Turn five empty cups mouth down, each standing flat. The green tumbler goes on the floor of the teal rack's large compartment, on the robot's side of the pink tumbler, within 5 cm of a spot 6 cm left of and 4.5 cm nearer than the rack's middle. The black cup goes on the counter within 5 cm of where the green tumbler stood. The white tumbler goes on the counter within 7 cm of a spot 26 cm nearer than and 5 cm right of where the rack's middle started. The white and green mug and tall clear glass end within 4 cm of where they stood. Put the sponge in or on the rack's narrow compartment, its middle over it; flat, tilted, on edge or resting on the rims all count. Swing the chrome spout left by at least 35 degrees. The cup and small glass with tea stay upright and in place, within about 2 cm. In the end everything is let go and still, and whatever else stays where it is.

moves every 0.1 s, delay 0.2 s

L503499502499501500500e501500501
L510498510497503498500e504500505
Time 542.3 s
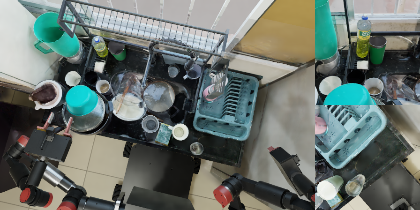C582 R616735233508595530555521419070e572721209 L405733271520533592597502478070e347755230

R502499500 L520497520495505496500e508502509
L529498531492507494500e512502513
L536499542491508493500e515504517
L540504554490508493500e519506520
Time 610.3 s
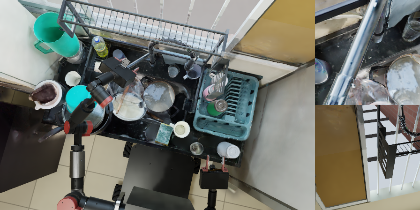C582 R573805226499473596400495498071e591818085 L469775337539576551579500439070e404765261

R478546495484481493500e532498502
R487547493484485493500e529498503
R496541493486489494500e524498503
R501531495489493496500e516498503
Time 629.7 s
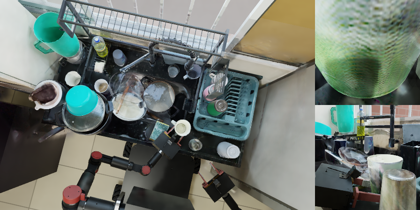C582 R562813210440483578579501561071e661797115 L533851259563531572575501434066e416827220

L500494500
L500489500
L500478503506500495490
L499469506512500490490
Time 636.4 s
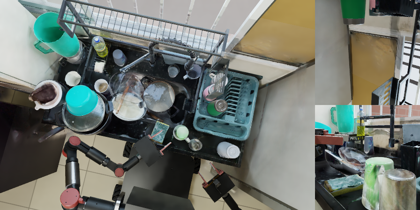C582 R562813210440483578579501561071e661797115 L511814251580511558441501581070e390806241

L496497503464492479500
L499502499461490476500
L499501500462490476500
L500502500462490476500
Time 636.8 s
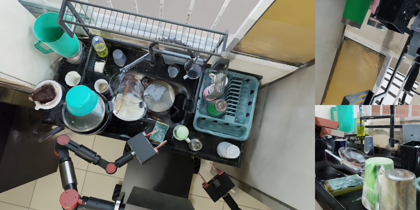C582 R562813210440483578579501561071e661797115 L506810252582522553443542571070e380801241

L500502499461490476500
L500501499461490475500e497527470
L500501499462490475500e499527468
L500502499461490476500
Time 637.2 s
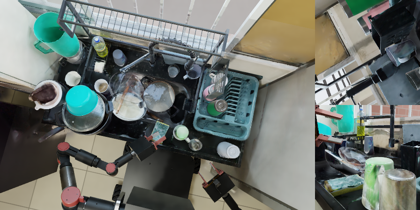C582 R562813210440483578579501561071e661797115 L506809252582521553462590522070e379810231

L500502499461491476500
L500502499479495486500
L500501499496499498500
hold
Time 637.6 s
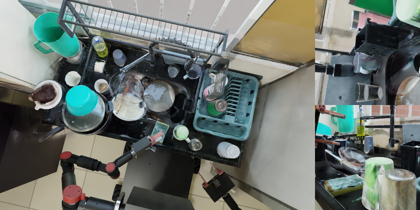C582 R562813210440483578579501561071e661797115 L506810252582521553497594467070e379820220

hold
hold
hold
L499501502498499499500e501501500
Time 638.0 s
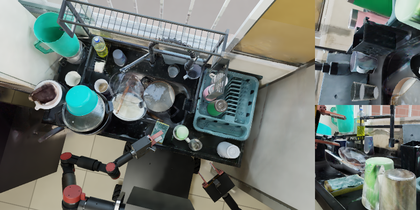C582 R562813210440483578579501561071e661797115 L506810253582522553498594465070e379820219

L497503509493495498500e504501501
L495507518487491498500e509502505
L492510523482489497500e512501507
L489513526477486495500e513501508
L488516525473483495500e517501510
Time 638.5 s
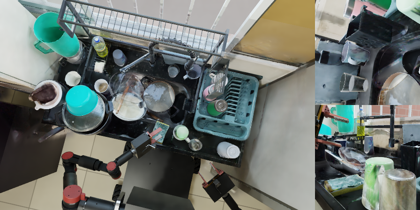C582 R562813210440483578579501561071e661797115 L504812257578527557505587452070e382821220

L487519521470481495500e521500511
L486521514468481494500e521500511
L485522506467481495500e521499511
L486521497468481497500e523498512
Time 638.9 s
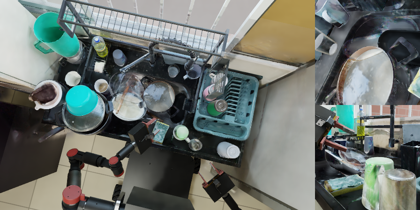C582 R562813210440483578579501561071e661797115 L499820267565547560528558424070e389821224

L487518490469482498500e523497512
L487515484470484499500e522497511
L488512480473486501500e521496509
L489508478477488502500e519496508
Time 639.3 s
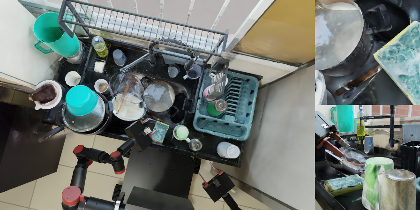C582 R562813210440483578579501561071e661797115 L492829265552571548554516417070e398820229

L489505478481490502500e517496507
L491502481485493503500e513497505
L493501485489495503500e511497505
L497500491494497501500e506498502
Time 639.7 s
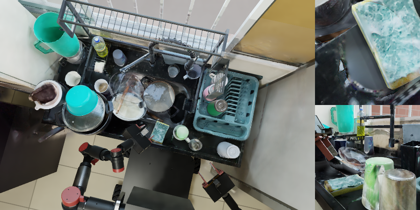C582 R562813210440483578579501561071e661797115 L487833257543585530568492427070e406819232

L499500497e502500500
hold
hold
hold
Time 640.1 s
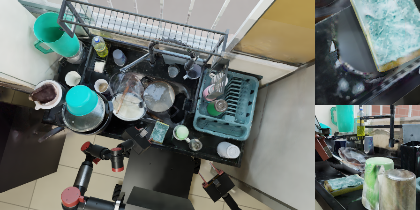C582 R562813210440483578579501561071e661797115 L486833254540588525571487431070e408818233

hold
R500498501501500499500e501499501
R500491503506501497500e499502500
R500483505512502494500e496506499
R500475508519503492500e493510499
R500468508524505489500e491514500
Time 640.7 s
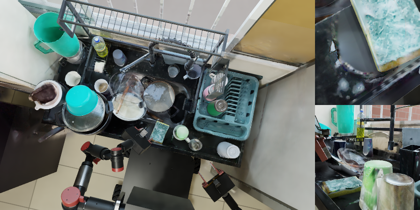C582 R562811211440480577579495561071e660798115 L486833253540588525571487431070e408818233

R499460507529507486500e489517500
R497455505534508485500e486520502
R496454502537510484500e484523505
R494452498540513482500e482524507
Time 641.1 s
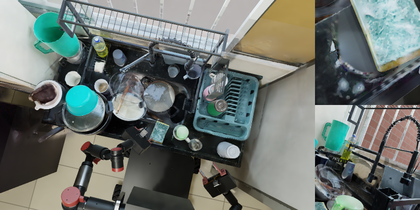C582 R561796214440462570579459545071e656804115 L486833253540588525571487431070e408818233

R492452493542515481500e481525509
R489454489544517481500e479526513
R486458485546519482500e477527517
R483463483547521482500e476526520
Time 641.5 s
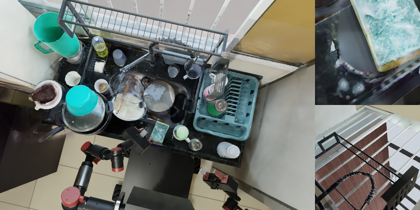C582 R558775212439440551566426491071e648814119 L486833253540588525571487431070e408818233

R480469483547522482500e475525523
R477475484546523484500e474523526
R476481486544523485500e474520528
R474485489544523486500e474518530
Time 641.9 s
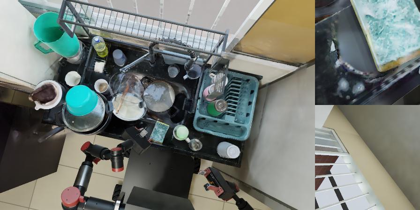C582 R550761205433430524532443424071e638825128 L486833253540588525571487431070e408818233

R474490493542523487500e474515532
R474492497540522489500e475512531
R475495501537520490500e477509531
R477497504533519491500e478507529
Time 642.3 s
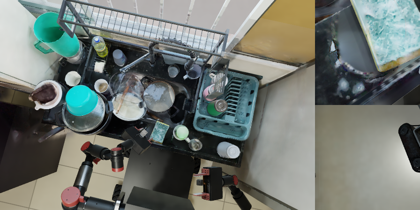C582 R539755200424435504493502400071e627832140 L486833253540588525571487431070e408818233

R479498506530517492500e480504526
R481498508527515493500e481503525
R485498509522513495500e484501521
R488498508517510496500e488500517
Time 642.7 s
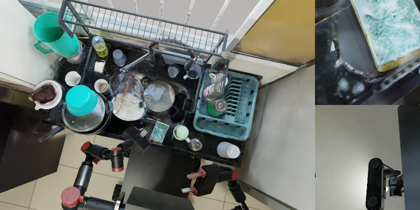C582 R529754202416446497471550419071e618835151 L486833253540588525571487431070e408818233

R491498506513507497500e491500513
R495499503507504498500e495500508
Re498500503
hold
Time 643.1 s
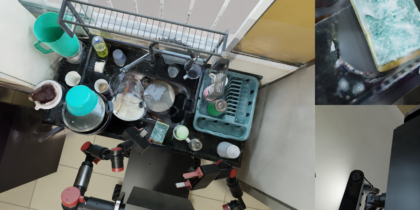C582 R524754205413451496464569437071e613835158 L486833253540588525571487431070e408818233

hold
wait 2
R497502501502500499500e498500503
R490509505506501496500e495499509
R480519509512502492500e493497517
